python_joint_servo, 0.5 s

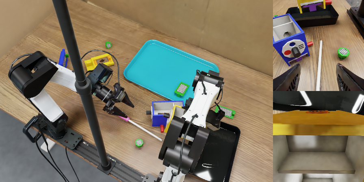R joints 5 88 72 -80 -10 80, 239 -202 163, -9 16 -98, -97 -26 5, 70. L joints -16 83 22 7 61 50, 202 35 104, 3 -93 -37, -100 -2 -2, 51. Camera -259 -285 1067, 48 29 -83, 51 -86 -1
right.servo_j([0.086, 1.532, 1.253, -1.399, -0.179, 1.395])
right.gripper.move(0.070)
left.servo_j([-0.285, 1.445, 0.387, 0.125, 1.069, 0.880])
left.gripper.move(0.051)

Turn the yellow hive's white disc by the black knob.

right.gripper.move(0.029)
left.servo_j([-0.513, 1.247, 0.265, 0.584, 0.843, 0.062])
left.gripper.move(0.057)
